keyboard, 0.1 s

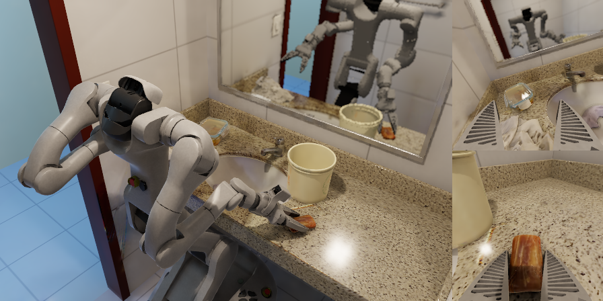R 283 1064 1073, 76 62 20, 25 0 -97, 67. L -200 872 1459, 62 35 71, 66 26 -71, 119. Camera 1087, 0 56 83, 100 0 0

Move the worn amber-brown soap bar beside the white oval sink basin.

R> x11
